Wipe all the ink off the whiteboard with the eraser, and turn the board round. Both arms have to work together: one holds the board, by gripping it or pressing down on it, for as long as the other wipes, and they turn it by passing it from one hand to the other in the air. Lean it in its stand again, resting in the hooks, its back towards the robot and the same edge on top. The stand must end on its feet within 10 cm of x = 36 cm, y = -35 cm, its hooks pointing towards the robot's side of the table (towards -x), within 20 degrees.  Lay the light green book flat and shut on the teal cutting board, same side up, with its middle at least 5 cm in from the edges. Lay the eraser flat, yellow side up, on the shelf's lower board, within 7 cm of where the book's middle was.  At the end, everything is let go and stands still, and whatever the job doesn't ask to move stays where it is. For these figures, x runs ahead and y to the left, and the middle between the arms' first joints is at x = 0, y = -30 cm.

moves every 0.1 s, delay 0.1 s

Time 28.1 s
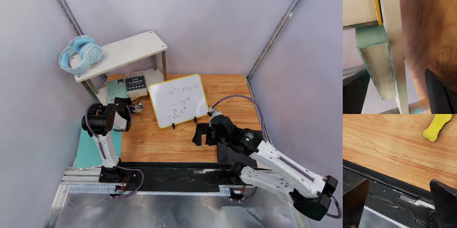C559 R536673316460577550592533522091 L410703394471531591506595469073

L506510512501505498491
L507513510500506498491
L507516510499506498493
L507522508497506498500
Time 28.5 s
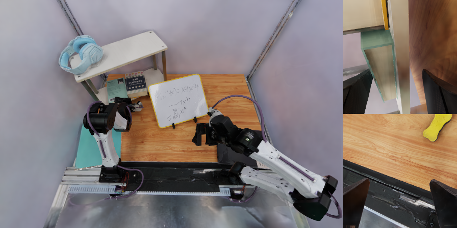C559 R536673316460577550592533522091 L410702395471526592506596474065

L507525508495506498500
L507527507494506497500
L507527506493506497500
L508527504493506497500
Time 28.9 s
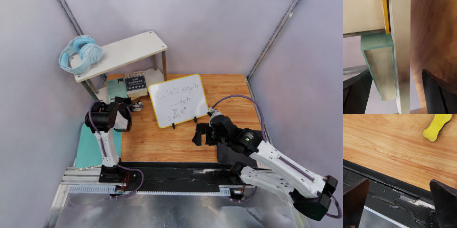C559 R536673316460577550592533522091 L410702396470524592506597477065

L508527504492506497500
L507527504492506497500
L507527503492506497500
L508527503492506497500
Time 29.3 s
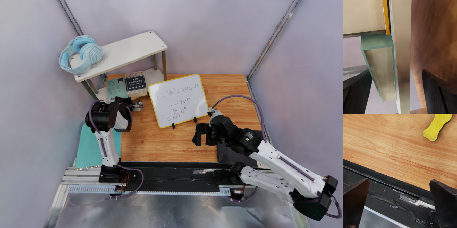C559 R536673316460577550592533522091 L410702396470523593506597478065

L508527503492506497500
L508527503492506497500
L502527496491506497500
L497527489491506497500
L500527481491506497500
L503526474491506498500
L507526468491504498500
L511525468491503497500
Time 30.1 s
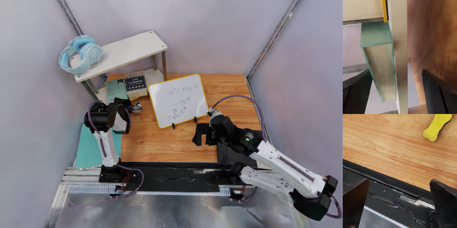C559 R536673316460577550592534522091 L409702392473522594505597478065

L515525468491503497500
L516524469491503497500
L518523468491503497500
L518523469491503497500
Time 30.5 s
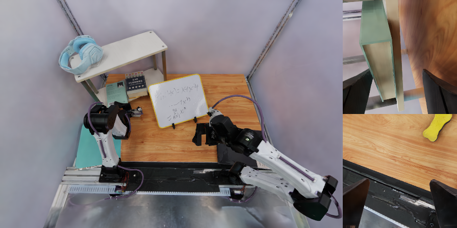C559 R536673316460577550592534522091 L411702384473523594505597478065

L515513478494503497495
L512503487498503498495
L508492496501504499491
L506483502505504500494
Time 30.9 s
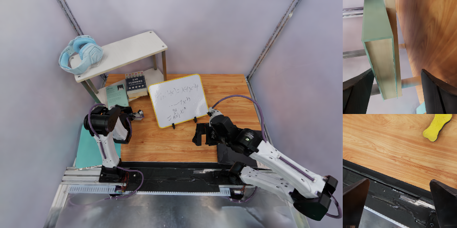C559 R536673316460577550592534522091 L413702379472523593505597478061

L506485504505504500495
L506487505505504500500
L506487506505504500500
L506487506505504500500
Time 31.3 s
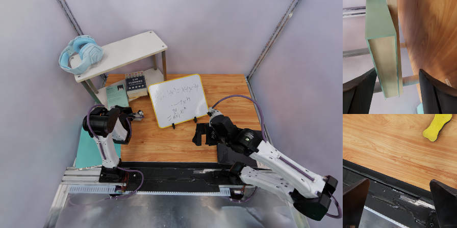C559 R536673316460577550592534522091 L413701379472523593505597477056

L506487506505504500500
L506487506505504500500
L506487506505504500500
L506488505505503500500
L505489505504503500500
L504491504504502500500
L503493503503501500500
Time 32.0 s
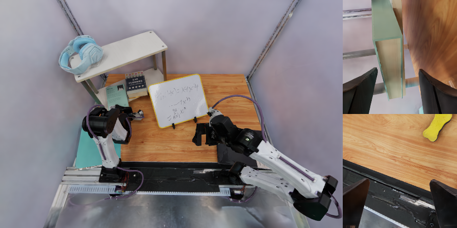C559 R536673316460577550592534522091 L414699379474521594504598479055

L502495502
L501497501
L500498501
hold
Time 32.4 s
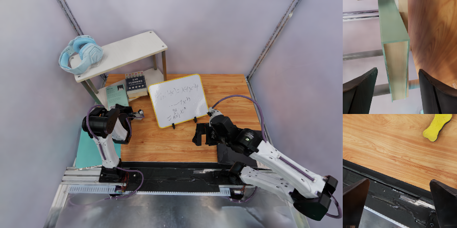C559 R536673316460577550592534522091 L414698380475520595504598481055

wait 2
L499499503500496500500
L499499505500493500500
L499499507500489500495
L496501508499486499495
L494506504497488499500
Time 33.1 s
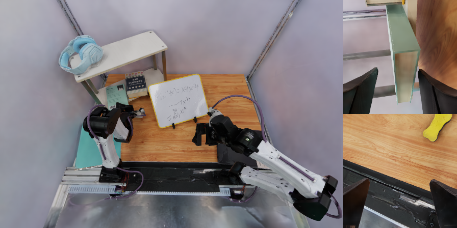C559 R536673316460577550592534522091 L416695382472516595503599484053

L492510499496490498500
L492510497497493499500
L494510498497495498500
L496510499497497498460
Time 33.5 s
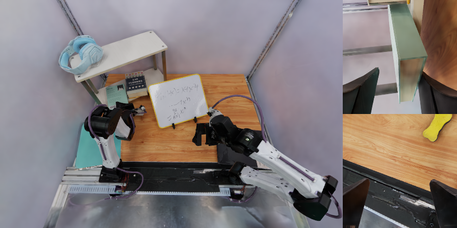C559 R536673316460577550592534522091 L415695382465516592504599484051

L497510500497497498460
L497508500498498499461
L498507500498498499474
L498507499498499499474
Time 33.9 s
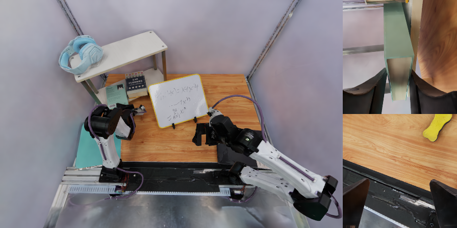C559 R536673316460577550592534522091 L415695383464517592505598484027

L498507499498499500474
L497496498
L496485497
L495474496
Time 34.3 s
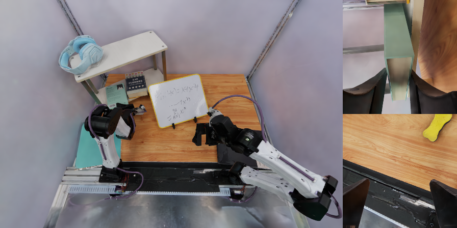C559 R536673316460577550592534522091 L415695383464518591506598483027

L494464496
L495470497
L495481498500500501476
L498488500501501501476
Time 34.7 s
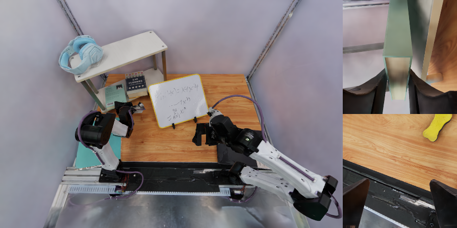C559 R536673316460577550592534522091 L414689382463521591507598480025

L498489501502501501476
L498488501
L498488501
L498489501
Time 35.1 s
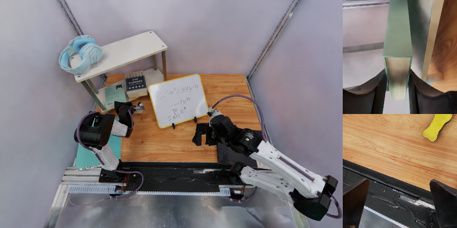C559 R536673316460577550592534522091 L414689382463521590507598480025

L499490502
L500491502503501501490
L500491502503500501490
L500491502503500501490
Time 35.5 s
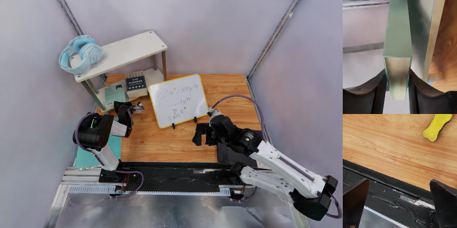C559 R536673316460577550592534522091 L413688382464522590507597479025

L500492502503500501490
L500492502503500501490
L500493502503500500490
L500493502503500500490
L500493501503500500490
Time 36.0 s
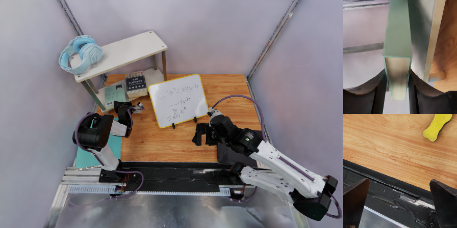C559 R536673316460577550592534522091 L413688382464522590506598479025

L501494501503500500490
L501495501503500499490
L500495501503500499490
L500496501
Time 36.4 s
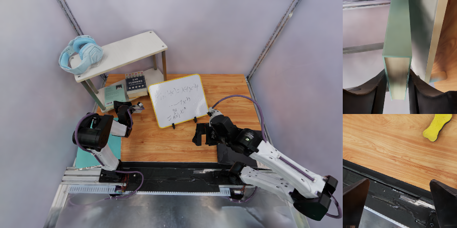C559 R536673316460577550592534522091 L413687382464521591506598479024

L501497501
L500498501
hold
hold
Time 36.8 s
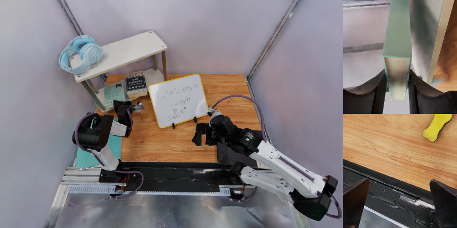C559 R536673316460577550592534522091 L413686382464519591506598482024

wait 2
L501501485496498501490
L502500470493496501490
L501501469493496501490
L504503460492495501490
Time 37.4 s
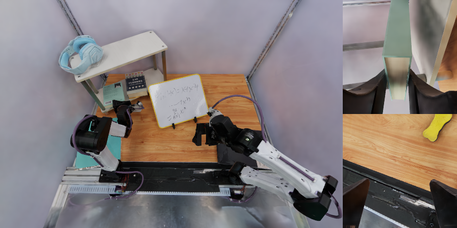C559 R536673316460577550592534522091 L413682380462518591506598483024

L506508457490496501490
L508511449488495502490
L505513460489496502490
L505509463491494501490
